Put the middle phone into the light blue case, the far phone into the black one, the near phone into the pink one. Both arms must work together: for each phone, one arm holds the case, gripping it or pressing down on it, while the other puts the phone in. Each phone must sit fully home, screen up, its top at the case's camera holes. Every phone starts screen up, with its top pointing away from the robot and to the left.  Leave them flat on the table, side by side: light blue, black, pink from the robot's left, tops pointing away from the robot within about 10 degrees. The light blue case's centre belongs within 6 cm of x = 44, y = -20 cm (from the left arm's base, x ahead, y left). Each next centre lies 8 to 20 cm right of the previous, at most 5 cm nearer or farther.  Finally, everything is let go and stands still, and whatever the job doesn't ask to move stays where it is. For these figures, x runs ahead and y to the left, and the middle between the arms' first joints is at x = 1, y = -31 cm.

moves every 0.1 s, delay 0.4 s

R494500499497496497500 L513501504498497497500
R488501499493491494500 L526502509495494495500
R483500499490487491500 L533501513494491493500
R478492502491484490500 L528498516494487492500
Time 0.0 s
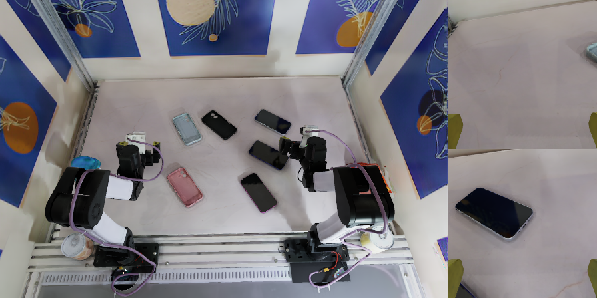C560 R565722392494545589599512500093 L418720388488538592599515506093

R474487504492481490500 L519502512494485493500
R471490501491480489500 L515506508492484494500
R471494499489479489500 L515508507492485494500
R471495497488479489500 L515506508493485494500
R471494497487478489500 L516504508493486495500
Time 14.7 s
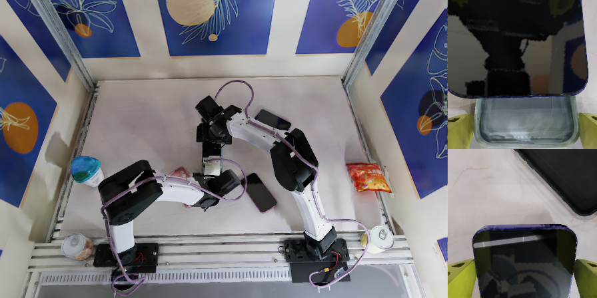C560 R485723391478592532598522504071 L485736362498570572600504499075

R504532493493499495490 L510500504501501496490
R505533491492499495490 L509500504501501496490
R505536487490499495490 L510500504501501496490
R504538484488499495490 L509500504501501496490
R504540482486499495490 L510500503501501496490
R504541480485499496490 L510500504501501496490
R504541480485499496490 L509500504501501496490
R503538480486500496490 L509499504501501496490
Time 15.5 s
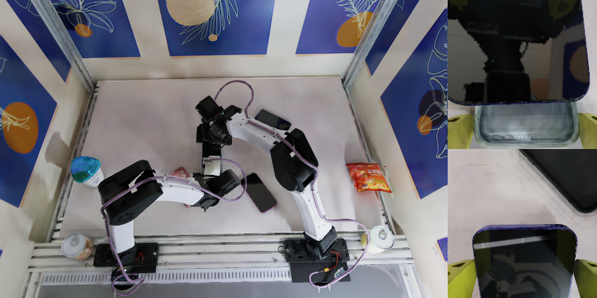C560 R485723390478593530598522504071 L485736362498570572600504499075

R504536483488500496490 L509500504501501496490
R504533485493501494490 L510500504501501496490
R504530487497501491490 L510500504501501496490
R504529487500501489490 L510500503501501496490
R505527488503501487490 L509500504501501496490
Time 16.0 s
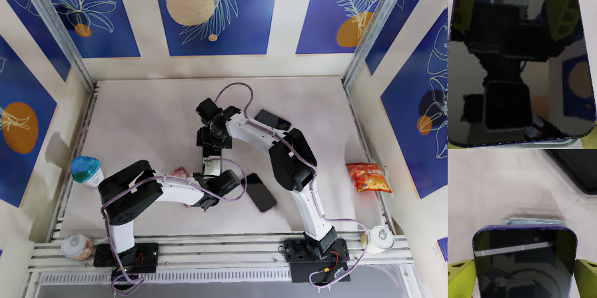C560 R485726387478595523598522502071 L485736362498570572600504499075

R508529491501501488490 L509500504501501496490
R508530491499501489490 L509500504501501496490
R507532491496501489490 L510499504501502496490
R507534491494501489490 L510499504501502496490
R506534491494501490490 L510499504501502496490
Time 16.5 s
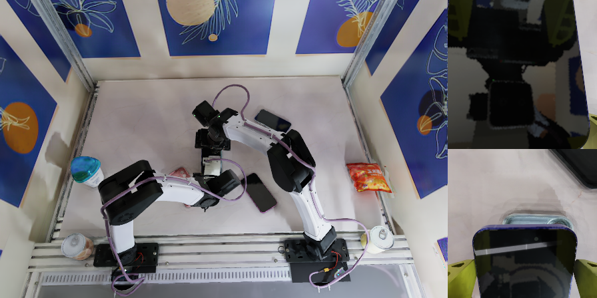C560 R484726386483595527598517502071 L485737362498570572600503500075

R506533491494500491490 L510499503501502496490
R506533491495500492490 L510499503501502496490
R506533491495500492490 L510499503501502496490
R506533491495500492490 L509499504501502496490
R505531491495500492490 L509499504501502496490
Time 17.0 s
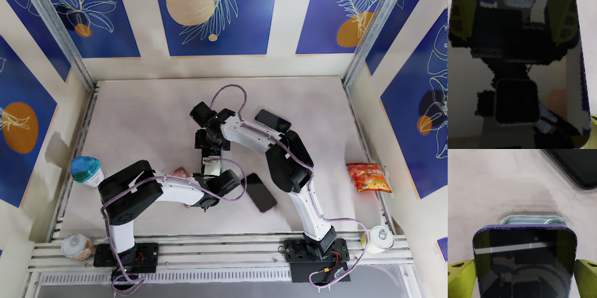C560 R484726386486595527599515501071 L485737362498570572600503500075

R504523493496500494490 L510500503501502496490
R504511496498500497490 L510500503501502496490
R503504498 L510500503501502496490
R503504499 L509499503501502496490
R503504498 L510500503501502496490
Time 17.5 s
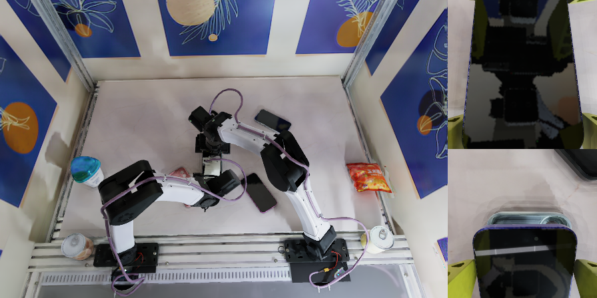C560 R485733384491597524600509501071 L485736362498569572600504499075

R503504499 L510500503501502496490
R503504499 L510499503501502496490
R503504499 L509500503501501496490
R503504498 L509499503501501496490
R503504498 L509500504501501496490
R503504498 L509500504501501496490
R502500500 L509499504501501496490
R502496502 L509499503501501496490
R501492505500500501490 L509499503501501496490
R501487507501500501490 L509499503501501496490
R500479511505499504490 L509499504501501496490
R498472515509499506490 L509499504501501496490
R497463519513499509490 L509499504501501496490
R496456522516498511490 L509499503501501496490
R495457521515498510490 L509499503501501496490
R494459522514498509490 L509499503501501496490
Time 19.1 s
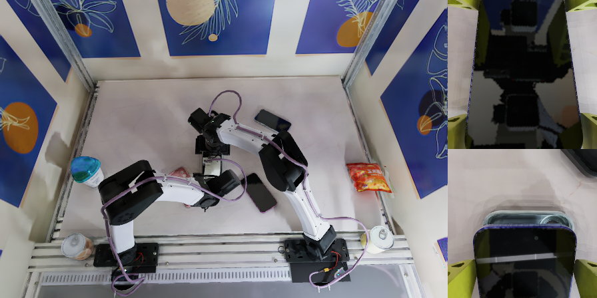C560 R485733384491597525600509501071 L485737362498569572600504499075

R494460522513499509490 L509499504501501496490
R494460522512499508490 L509499504501501496490
R494461522512499508490 L509499503501501496490
R494461522512499508490 L509499503501501496490
R494463520511499507490 L509500503501501496490
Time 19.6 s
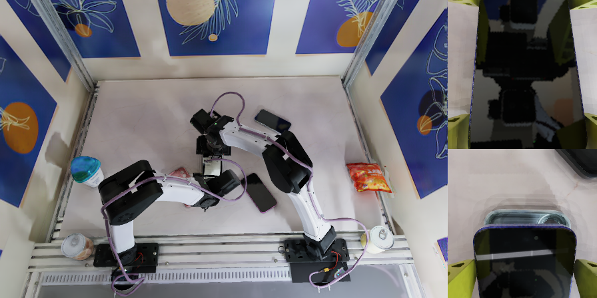C560 R485732384488595528599512502071 L485737362498569572600504499075

R494469515508500506490 L509500504501501496490
R494481508505500505490 L509500503501501496490
R493493503501499503490 L509499503501501496490
R494498501 L509499503501501496490
R495498500 L508500504501501496490
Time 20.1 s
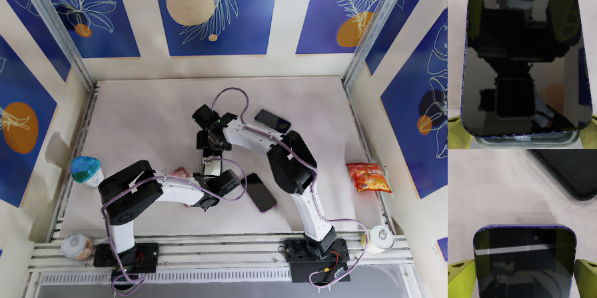C560 R486724389484592536599516504071 L485736362498569572600504499075

R496499500 L508499504501501496490
R497501498 L509500504501501496490
R498504497 L509499503501502496490
R499504497 L509499503501502496490
R499504497 L509499503501501496490
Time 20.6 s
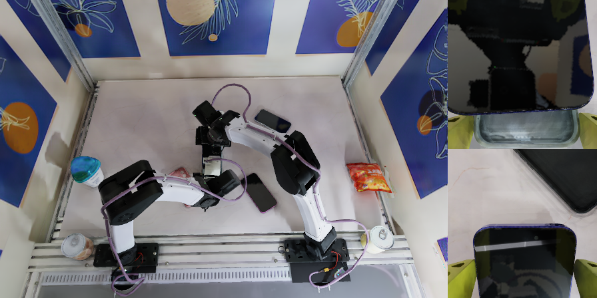C560 R484721390481590539598518505071 L485737362498569572600504499075

R499504497 L509500503501501496490
R500504498 L509500503501501496490
R501504499 L509499503501501496490
R501504499 L509500503501501496490
R501504499 L509499504501501496490
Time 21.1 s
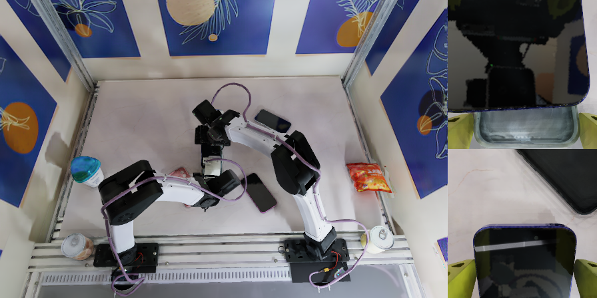C560 R484721390480590538598519505071 L485736362498569572600504499075

R501504499 L509499504501501496490
R501504499 L509499504501501496490
R501504499 L509499503501501496490
R502505498 L509499503501501496490
R502505499 L509500503501501496490
R502513499499501498490 L509500504501501496490
R502521500498501496490 L509500504501501496490
R502526500497501496490 L509499504501501496490
R503526502498502496490 L509499503501501496490
R502517502499502497490 L509499503501501496490
R501510503 L509500503501501496490
R502506503 L509500504501501496490
R504505503501502498490 L509500504501501496490
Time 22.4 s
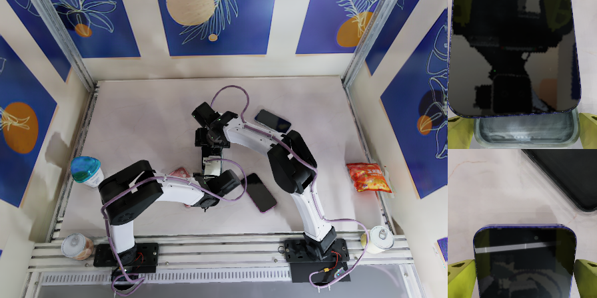C560 R484728390483592535599516505071 L485737362498569572600504499075

R505504502501502498490 L509499504501501496490
R506505502501502497490 L509499503501501496490
R507506499500502497490 L509500503501501496490
R507507497499502496490 L509499503501501496490
R507510493496502496490 L509499504501501496490
R508512490494502497490 L508499504501501496490
R507513488493502497490 L508500503501501496490
R505512486492502499490 L509500503501501496490
R504513486492502499490 L509499503501501496490
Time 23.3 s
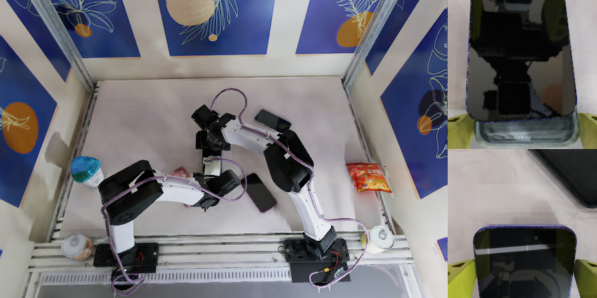C560 R485730389485593533599514504071 L485737362498569572600504499075

R504513486492501499490 L509499503501501496490
R505513487492501498490 L509499503501501496490
R505510489496501498490 L509499504501501496490
R505508490499502497490 L508499504501501496490
R505506492502502496490 L508499504501501496490
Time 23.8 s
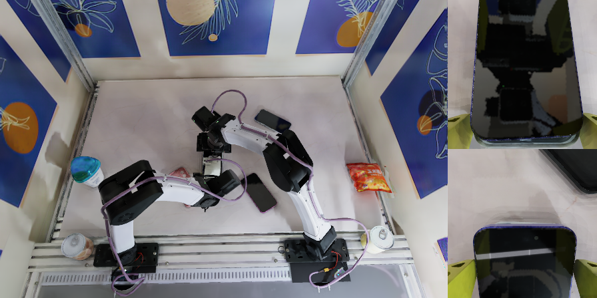C560 R485732386486595528599514502071 L485737362498569572600504499075

R506506492504502495490 L509499503501501496490
R506507492503501494490 L509500503501501496490
R505507493502501494490 L509500503501501496490
R506508493500501494490 L509499503501501496490
R506509493498501493490 L509499503501501496490
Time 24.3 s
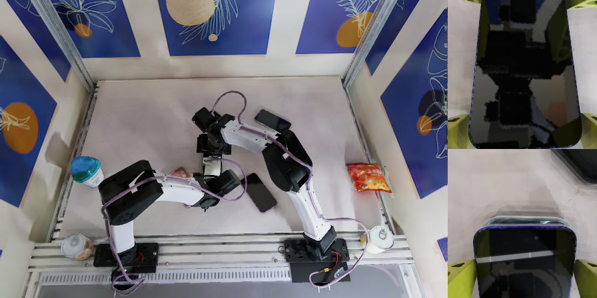C560 R486733385487595527599514501071 L485737362498569572600504499075

R506509493498501493490 L509499503501501496490
R505509493498501494490 L508499504501501496490
R506507493499501495490 L508500504501501496490
R505506493499501495490 L509499504501501496490
R505506493499501495490 L509499503501501496490
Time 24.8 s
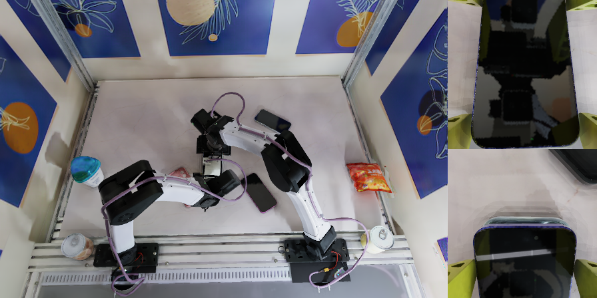C560 R485734386489595528599512500071 L485737362498569572600504499075

R504506494499500496490 L509499503501501496490
R504506494499500496490 L509500503501501496490
R504506494498500497490 L509500503501501496490
R504506494498500497490 L509499503501501496490
R504506494498500498490 L509499504501501496490
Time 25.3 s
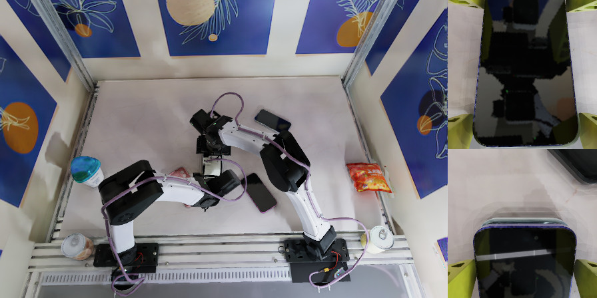C560 R486734386490595529599510500071 L485737362498569572600504499075

R504506494498500498490 L508499504501501496490
R504506494497500498490 L509499503501501496490
R503506494497499498490 L509500503501501496490
R503506494497499498490 L509499503501501496490
R503506495497499498490 L508499504501501496490
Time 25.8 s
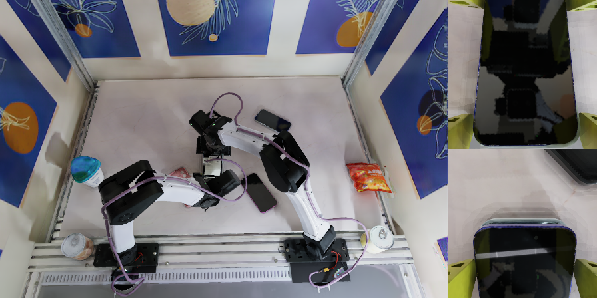C560 R486734386492595530600509499071 L485737362498569572600504499075

R503506495497499498490 L508499504501501496490
R503505495498499498514 L509499503501501496490
R503505495498499498507 L509498503501501496490
R503498497497499498505 L509498503501501496490
R498483508499500501500 L508498504501501496490
R498475510498500500500 L508498503501501496490
R495467516499500501500 L509498503501502496490
R494472516501500503460 L509498503501502496490
